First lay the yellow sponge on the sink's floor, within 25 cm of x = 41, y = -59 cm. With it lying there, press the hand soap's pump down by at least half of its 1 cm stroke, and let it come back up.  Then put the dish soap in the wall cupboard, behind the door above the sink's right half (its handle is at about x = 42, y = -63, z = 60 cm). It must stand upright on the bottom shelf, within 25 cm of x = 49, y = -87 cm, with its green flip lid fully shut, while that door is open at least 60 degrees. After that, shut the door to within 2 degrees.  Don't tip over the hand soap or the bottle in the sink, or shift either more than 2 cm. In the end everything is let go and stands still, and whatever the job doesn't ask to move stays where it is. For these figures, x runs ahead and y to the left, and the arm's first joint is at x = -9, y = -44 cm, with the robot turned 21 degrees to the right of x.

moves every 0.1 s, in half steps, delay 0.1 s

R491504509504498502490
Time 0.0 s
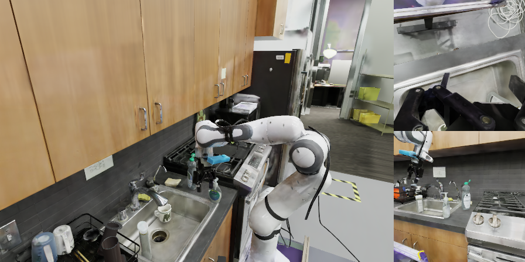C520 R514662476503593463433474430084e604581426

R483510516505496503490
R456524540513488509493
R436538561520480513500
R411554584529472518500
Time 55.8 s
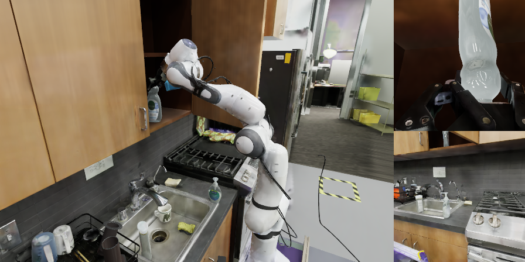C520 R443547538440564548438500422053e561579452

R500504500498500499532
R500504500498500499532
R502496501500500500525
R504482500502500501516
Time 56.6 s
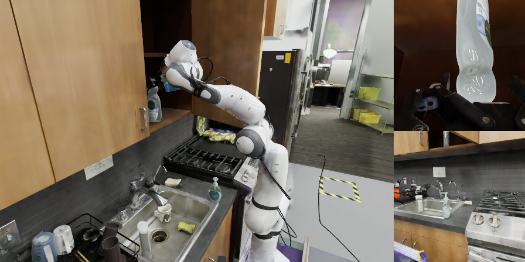C520 R443548538440564548438500422086e561579451

R501496503
hold
R498502504
R498502504
R506500497
R514496491
R537488472
R559480456
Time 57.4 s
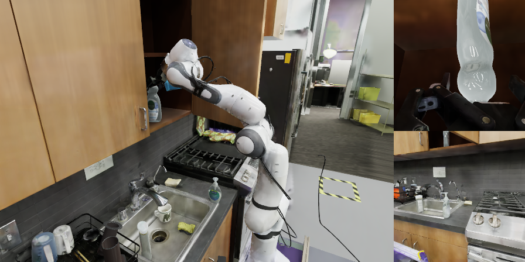C520 R444547537440564548437500422086e562578450

R584474435
R601474424500496500500
R606478418501494503500
R606482418503492504500
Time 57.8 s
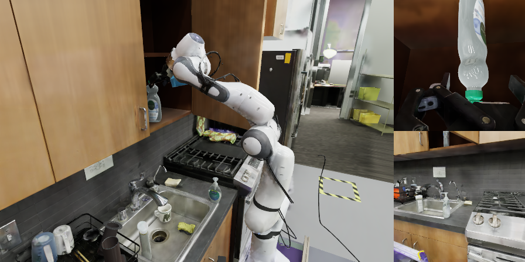C520 R455539528439563549438501422086e569577444

R593492429503492504500
R579500440500492504500
R559510456498494504500
R541514469499494502500
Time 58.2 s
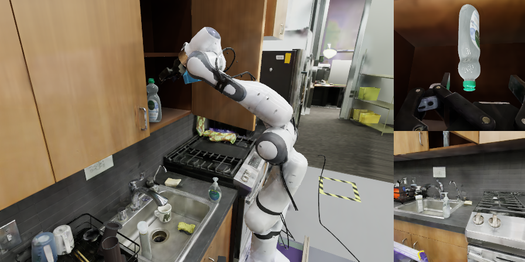C520 R467535519437561549439501421086e579576435

R523518483
R510518489
R504518493
R503516495496496503500
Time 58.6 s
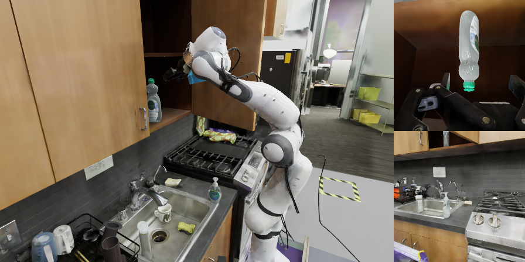C520 R469535518438561549439502421086e582577432

R503512495498496504500
R503510495498496504500
R503506495
R500502496
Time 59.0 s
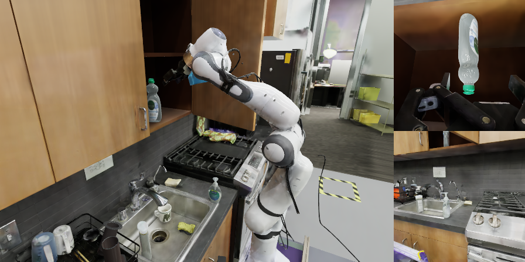C520 R470537517437562548440501420086e583577431

hold
R496500500
R495500502
R496498503
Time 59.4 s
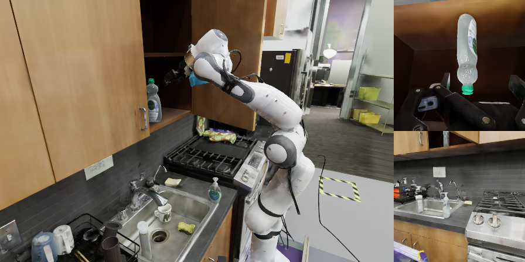C520 R470537517436561547441500419086e584577431

hold
hold
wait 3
R512498499500500500460
R525500495500500500460
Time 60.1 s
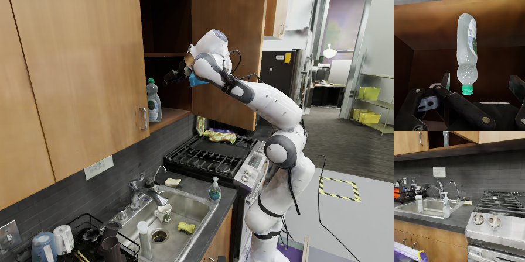C520 R470537517436560547441500419083e585577430

R562502485501500498460
R597508474501498498460
R639516460502498496460
R669524449500498496460
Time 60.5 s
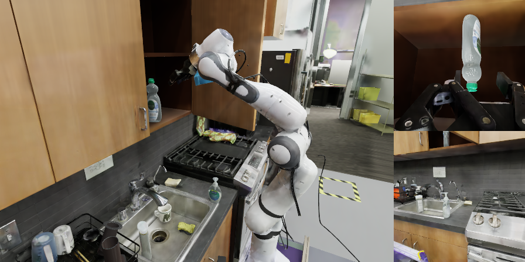C520 R480535517435559549441502419046e590579426

R685532441499498493460
R689538437499498493463
R685540436499498493472
R679542438499498493482
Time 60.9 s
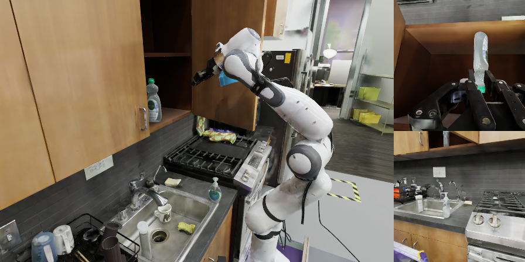C520 R507536511436559550441504419010e604584416

R676542441499498493491
R674540444499498493500
R675538447502498492500
R675536447502500492500
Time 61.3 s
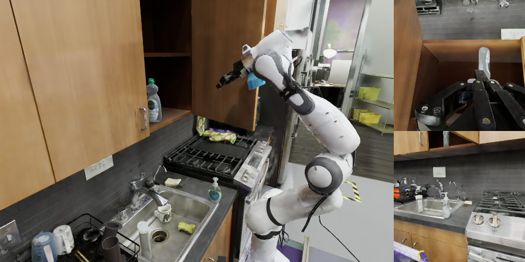C520 R534538504436559549442504419000e616593408

R674534449502500492500
R674532449502500492500
R668530464502498492500
R662526479500494491500
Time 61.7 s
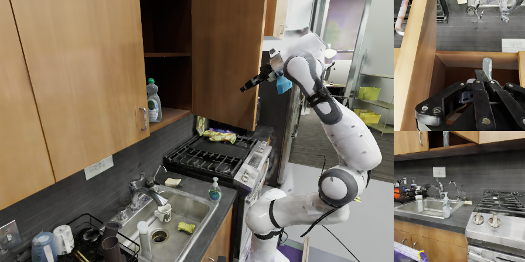C520 R561542498436559549443506418000e625602404

R645520513497488492500
R628514540496484495500e532496555
R599510570493480496500e525476581
R578506588491478495500
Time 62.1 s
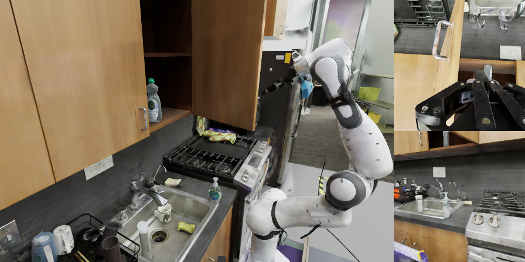C520 R584546504430558542451505413000e633605410

R557500598491478495500
R545494605491478495500
R520492596492480494500
R501490589492482494500
